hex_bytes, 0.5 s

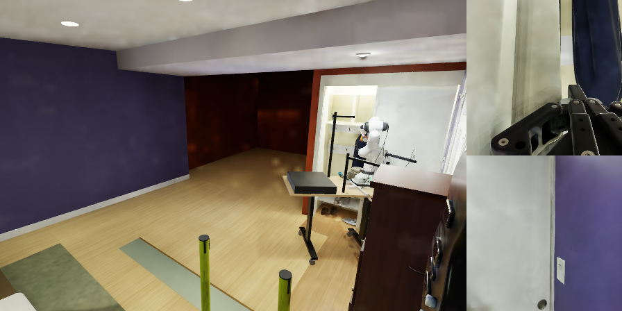R 1750 618 3043, 58 58 57, -71 1 70, 0. Camera 1067, 0 26 96, 100 0 0

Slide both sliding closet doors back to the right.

83786F7C48127F6809FFF
